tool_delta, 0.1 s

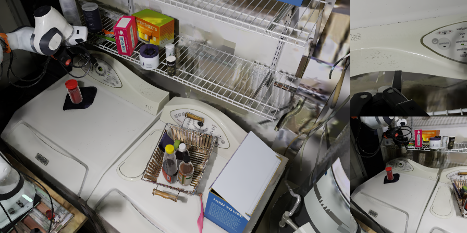R -397 878 1063, 28 93 25, -71 3 70, 70. Camera 1210, 0 77 64, 100 0 0

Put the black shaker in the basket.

R441428481503497508495
